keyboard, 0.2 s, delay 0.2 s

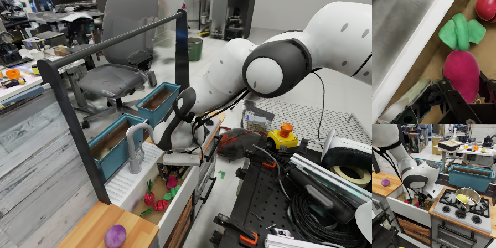R -62 763 593, -15 95 -28, -97 -19 -14, 38. Camera 695, 0 60 80, 100 0 0

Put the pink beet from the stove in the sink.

> x37
